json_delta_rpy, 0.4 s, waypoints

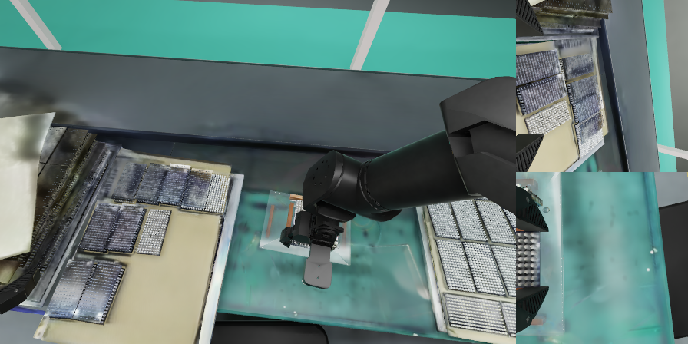R 333 -122 51, 0 -1 -100, 20 98 -1, 68. L 265 453 232, 76 -31 -57, -37 -93 1, 108. Camera 163 -4 740, 50 1 -87, 1 -100 0

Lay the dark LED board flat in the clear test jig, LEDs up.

{"right": {"position": {"x": -1.7, "y": 2.1, "z": -8.6}, "rotation": {"roll": 0.3, "pitch": 0.1, "yaw": 0.2}, "grip": 0.44}, "left": {"grip": 0.63}}
